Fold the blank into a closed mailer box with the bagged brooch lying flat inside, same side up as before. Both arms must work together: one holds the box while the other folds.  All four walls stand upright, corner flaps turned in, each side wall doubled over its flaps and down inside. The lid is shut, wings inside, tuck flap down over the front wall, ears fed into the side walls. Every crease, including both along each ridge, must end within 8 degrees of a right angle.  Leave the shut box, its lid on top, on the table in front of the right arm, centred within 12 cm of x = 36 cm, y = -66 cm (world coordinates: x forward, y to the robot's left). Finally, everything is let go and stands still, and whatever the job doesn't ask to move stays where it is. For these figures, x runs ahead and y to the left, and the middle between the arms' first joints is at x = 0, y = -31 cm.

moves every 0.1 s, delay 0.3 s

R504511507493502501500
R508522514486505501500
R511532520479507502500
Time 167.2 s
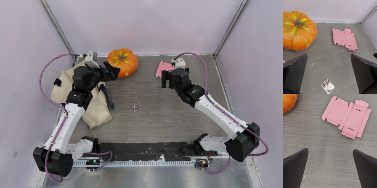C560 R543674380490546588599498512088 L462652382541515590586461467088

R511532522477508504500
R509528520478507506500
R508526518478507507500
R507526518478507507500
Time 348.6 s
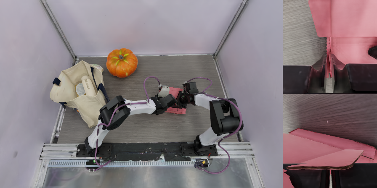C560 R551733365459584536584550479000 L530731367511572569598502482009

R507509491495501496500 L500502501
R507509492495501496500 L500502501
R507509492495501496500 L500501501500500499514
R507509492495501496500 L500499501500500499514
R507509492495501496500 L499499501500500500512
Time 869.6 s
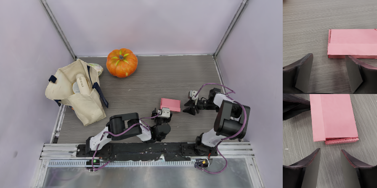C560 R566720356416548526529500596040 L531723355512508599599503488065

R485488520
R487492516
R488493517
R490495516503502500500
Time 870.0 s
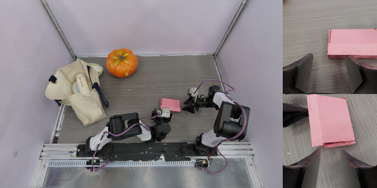C560 R564718358416548525530504595040 L531723355512508599599503488065

R489496516503501499500
R491497513503501499500
R494502510
R497506508
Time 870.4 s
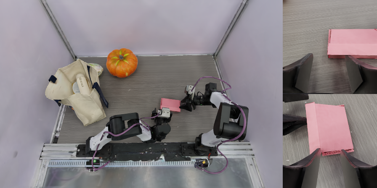C560 R560717360416548524530504595040 L531723355512508599599503488065

R497509506
R497510505
R498509505
R499507505
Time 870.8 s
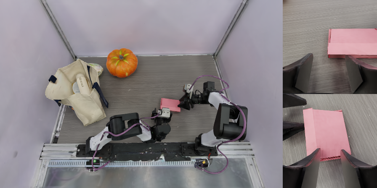C560 R558717362415547525531504595040 L531724355512508599599503488065

R500505505
R500505505
R500505504
R501505503
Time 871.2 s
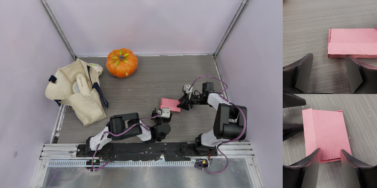C560 R557717362415546526531503595040 L531724355512508599599503488065

R501505503
R501505502
R501504501
R500503500
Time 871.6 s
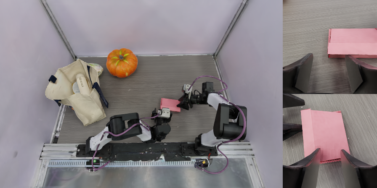C560 R557718363416547527531501595040 L531724355512508599599503488065

hold
hold
hold
L500498501
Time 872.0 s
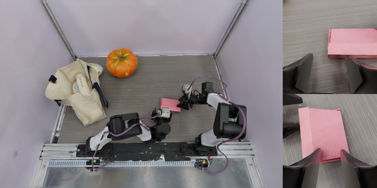C560 R557719364416548527531501595040 L531724355512508599599503488065

L500497501
L500495501
L500493502
L500492503
L501490503
L501488504
L500487505
L499488504
L499488504
L499488504
L499487504
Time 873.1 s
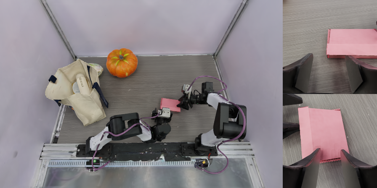C560 R557719364416548527531501595040 L531723355512508599599503488065

L499487504
L499488504
L499489503
L499494502
hold
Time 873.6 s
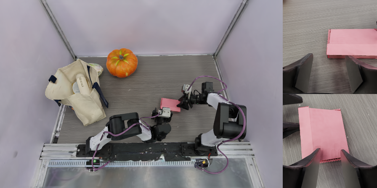C560 R557719364416548527531501595040 L531723356512509599599504488065

L500502500
L500503500
L500503500
L500502500
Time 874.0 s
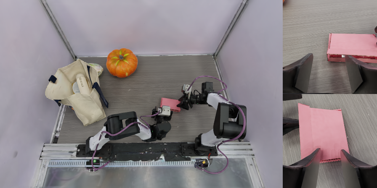C560 R557719364416548527531501595040 L531720357512508599599503488065

L500502500
L500502500
L500502500
L500502500
L500502500
L500502500
L500502500
L500502500
L500502500
L500502500
L500502500
L500502500
R501496499 L499502500
R502492499500501500500 L499502500
R513490498 L499502500
R521488499 L499502500
R525486501 L499502500
R524486503504500500500
R518489501504498501500
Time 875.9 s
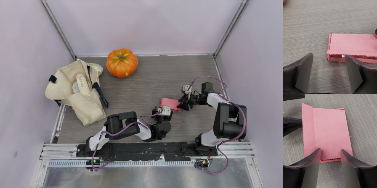C560 R558719362416549525531505595040 L531720357512508599599503488065

R515491499504498501500
R510491501504498501500
R509490503505498501500
R509489504505499501500
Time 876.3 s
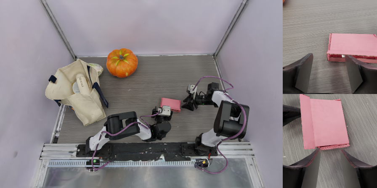C560 R565718361417550526533505594040 L531720357512508599599503488065

R511490505504499502500
R512490505504500501500
R512490505504499501500
R508490505505499501500
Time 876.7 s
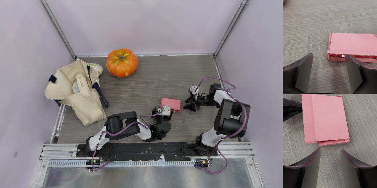C560 R568718360417550526532504595040 L531720357512508599599503488065

R506490505504499501500
R504491505504500501500
R503491506504500501500
R503491507504501501500
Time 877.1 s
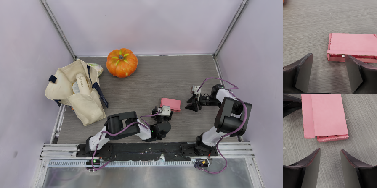C560 R570718360417549525531504595040 L531720357512508599599503488065

R503491507504501501500
R503492507504501501500
R502493505503500501500
R501496503
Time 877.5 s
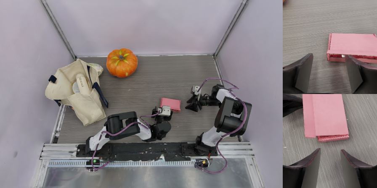C560 R570717360417549525531504595040 L531720357512508599599503488065

hold
hold
hold
hold
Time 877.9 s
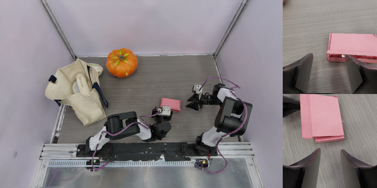C560 R571715361416547527531501595040 L531720357512508599599503488065

hold
R500502499499505500500 L500497501
R500502499499510499500 L500494503500501500500
R500502499498514499500 L501491505500502500500
R500501499499517499500 L500488506
R502500503500518498500 L501485507
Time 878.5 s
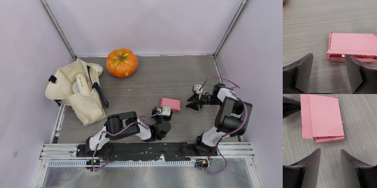C560 R571715361416547528532502595040 L531720357512508599599503488065

R502503504499519498500 L501482506
R504504505498519497500 L502479506
R505506506498520497500 L502477506
R505506506498520496500 L502472509499501498500
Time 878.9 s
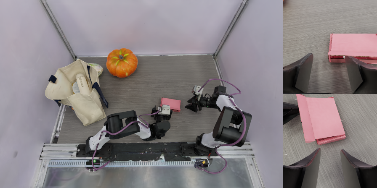C560 R570715359421547539545503589040 L531721358513509599599504487065

R505507506498520496500 L503468512499501497500
R506505507498521495500 L504468512498501497500
R507505508499521495500 L505470511498500496500
R508506508499522496500 L507473509497501496500
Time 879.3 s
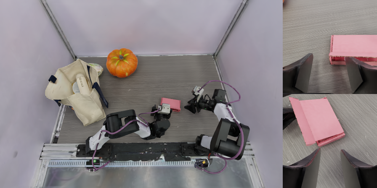C560 R569715359427548550559505581040 L530720360513510599599506486065

R509505508499522496500 L508474508497501496500
R509505508499523496500 L508472509496500495500
R509504509500523496500 L508469511496500494500
R510503508501524496500 L508468512496500494500
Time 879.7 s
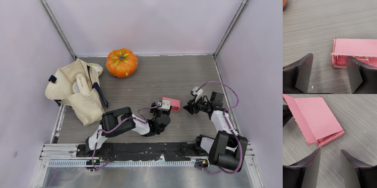C560 R569716358436550558570506571040 L529717363513513598599508486065

R511503509501524496500 L507468513496500495500
R512502509501525496500 L507469514495500495500
R512502510501525496500 L507470514495500495500
R513502509502526496500 L506470514494500495500
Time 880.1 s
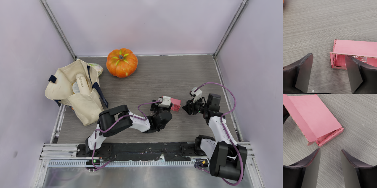C560 R568716358447553566580507560040 L530715366513518598599508485065

R514502509502526496500 L505470514494500495500
R514501509503526496500 L505470514494500496500
R514499510503526497500 L505471515494500496500
R514499510504522497500 L504473510496499495500
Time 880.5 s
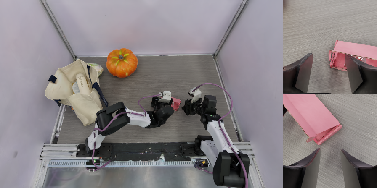C560 R568717357458557571588506547040 L531713370513524596599508485065

R515498510504522498500 L504473509496499495500
R515498510505521498500 L504474508497499495500
R513498509505520498500 L505472509497500495500
R512498508505521497500 L505472510497499495500
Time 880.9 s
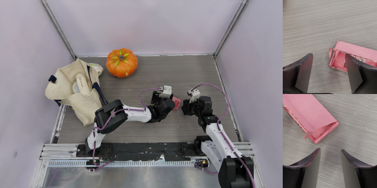C560 R568718357471559575594505533040 L531712374512530595599508485065

R512497508505523497500 L504474510497499495500
R512497507505524497500 L504475509498499495500
R514497507505526498500 L504477508498499495500
R515495508505523498500 L504479506499499496500
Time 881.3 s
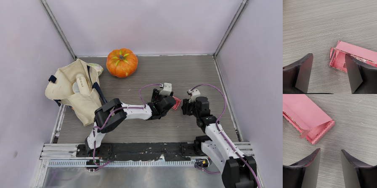C560 R568718357481560577598503521040 L531711377512535593599507485065

R515494508506518498500 L504479504500499496500
R514493509506514498500 L504480503501499495500
R512490509507511499500 L503482502501499496500
R510491509507509499500 L504481502501499495500
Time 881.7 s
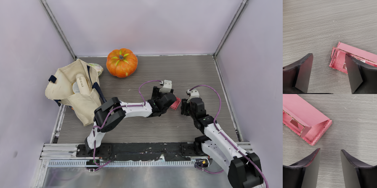C560 R569719357491561579599502510040 L531710379512537592599506485065

R508490509507508499500 L503481502501499496500
R507491509506507499500 L503481502501499496500
R505492508506505499500 L502483502502499496500
R504493507505504500500 L501487501502499497500
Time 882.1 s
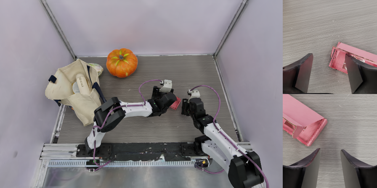C560 R571720357497561579600501504040 L532710379512538592599506485065

R502495505504502500500 L500490501
R501499502 L500492501
L500494501
R500503498 L500497501
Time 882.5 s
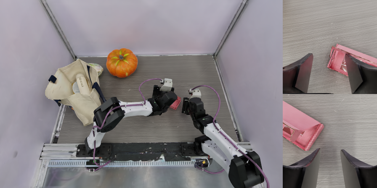C560 R572718359501558582600500499040 L532707379512537592599504485065

R500504497
R500504497
R500504497
R500504497
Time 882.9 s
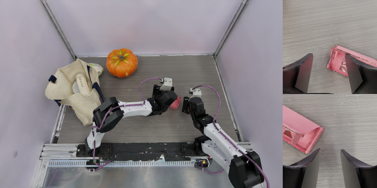C560 R572717360501556583600500498040 L532706379513537592599503485065

R500503498
R500502498
hold
hold
hold
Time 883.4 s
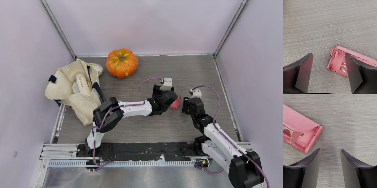C560 R572717359501557582600500498040 L532706379512536592599503486065

hold
hold
hold
hold
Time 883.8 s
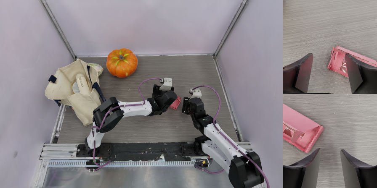C560 R572717359501556583600501499040 L532705379512536593599503486065

R495503496497505499486 L498501500499507500500
R490505492496510500486 L497502500499513500500
R487506490495515500490 L495503500499519500500
R488503491496520501500 L493506499499523501500
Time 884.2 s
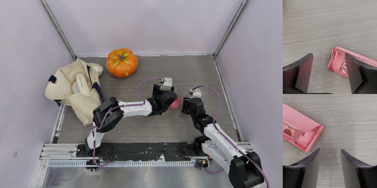C560 R572717359500557582600501499038 L532705379512536593599503486065

R490497497498526501500 L499506499499526501500
R488493502501528502500 L505508499499528501500
R487493505502530503500 L509508498499529501500
R488494505502530503500 L510509496499529501500
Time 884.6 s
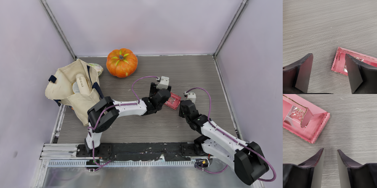C560 R566723354506564577600498494026 L529704381523535591597501475065

R494492504503525502500 L509509494499524502500
R496490508504521502500 L509508492499523501500
R499491510504518501500 L509507492499522501500
R498493511504516500500 L506508492498521501500
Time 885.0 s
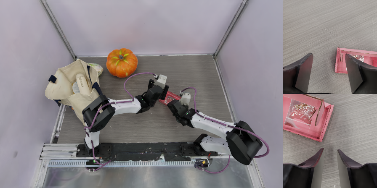C560 R560725353521568570597497475026 L529705384541536584590501456065

R498492510504512499500 L504508492498516501500
R498491509504510499500 L503508491499515501500
R498491510504509499500 L504508489499516501500
R496491511504510499500 L504509490499517501500
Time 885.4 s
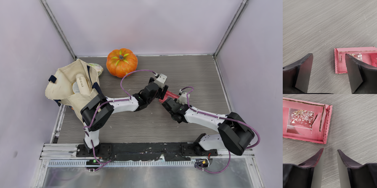C560 R558726355529569566592498461026 L530705385552536577582501443065

R495492512503510499500 L502508492499517501500
R497492509503508498500 L502508492499514500500
R499491507504506498500 L502508490499511500500
R502490505504504498500 L503508488498509500500
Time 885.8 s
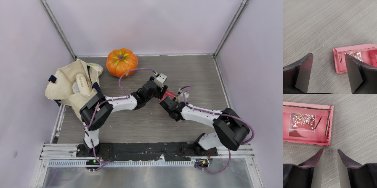C560 R556726356533570563589499455026 L531705385559536572577501436065

R503490505504503497500 L503509488498508501500
R502490505504503497500 L501509489498507501500
R502490506504503497500 L500509490499506501500
R502491505504503497500 L500508492499504501500
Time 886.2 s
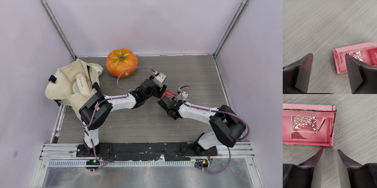C560 R555726357535571562587499452026 L531705385564536568573501432065

R502494504503502498500 L500504495
R502498501
hold
hold
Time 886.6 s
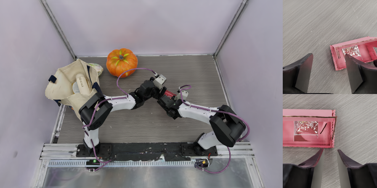C560 R556724358537568563586500450026 L531707383566538565570501428065

hold
hold
hold
hold
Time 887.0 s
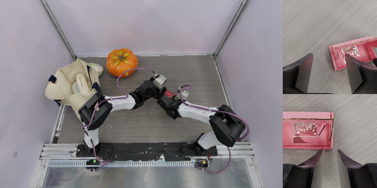C560 R556724358539567563586499449026 L532707383567537564569501428065

R501503503
R502506506
R504509508
R504511510
R505510507
R505511505
R505512502
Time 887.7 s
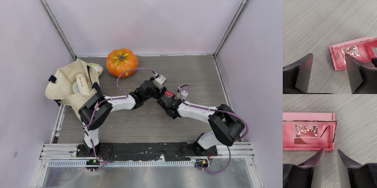C560 R556724360539567564586499449026 L532707383567537564569501428065

R506514502
R507515502497499500500
R506515502497498500500
R506515502497498501500
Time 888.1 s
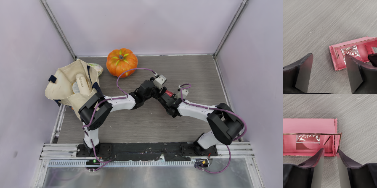C560 R557725363539566564586500448026 L532707383567537564569501428065

R504513500497498501500
R503512498497498501500
R501510497497498502500
R501510496497498502500
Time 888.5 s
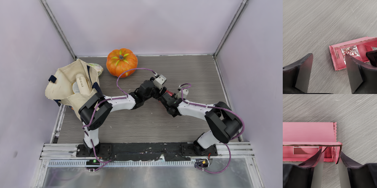C560 R558727364540566564586499448026 L532707383567537564569501428065

R502510495497499502500
R502509495497499501500
R502508496
R500505498
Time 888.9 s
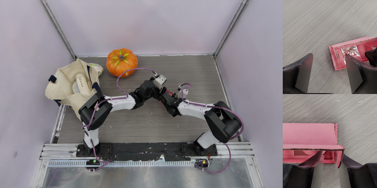C560 R558727365539566564586499449026 L532707383567537564569501428065

R500502499
hold
hold
hold
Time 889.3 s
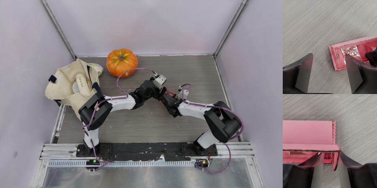C560 R559729364538568563586499449026 L532707383567537564569501428065

hold
R501499500501500500492
R502499500501500500492
R502499500501500500493
R502498500
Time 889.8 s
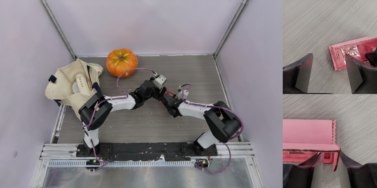C560 R559730363538568563586499450025 L532707383567537564569501428065

R500497501
R500497501
R500497501
R500497501
